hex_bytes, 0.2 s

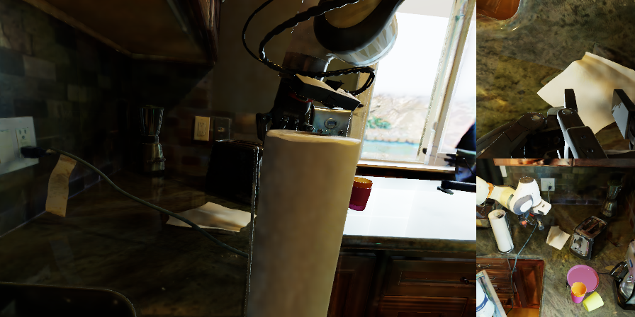R 90 99 517, -18 98 10, -92 -13 -36, 35. Camera 302, 2 20 98, 100 -8 0

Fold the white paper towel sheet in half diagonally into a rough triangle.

78E8A08B281B8168059A2
